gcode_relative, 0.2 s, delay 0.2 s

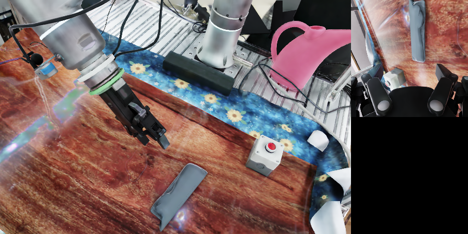R 555 60 140, -1 71 -71, -17 -70 -70, 81. Camera 852 210 692, -57 -22 -79, -50 86 12

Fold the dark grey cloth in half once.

G91 G1 X0.0 Y-1.0 Z-0.3 A0.0 B0.0 C0.0 S80.9
